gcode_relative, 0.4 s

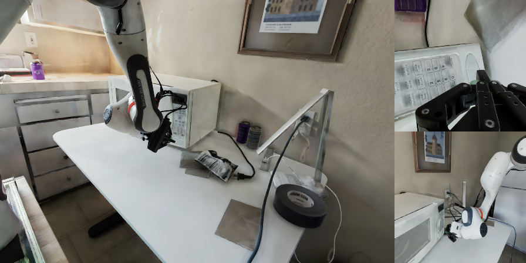R 637 136 64, 85 -2 -52, -52 3 -85, 0. Camera 75 -511 461, 70 61 -37, 68 -73 8

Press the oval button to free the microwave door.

G91 G1 X15.0 Y4.5 Z-1.5 A-0.2 B0.1 C-0.1 S0.1
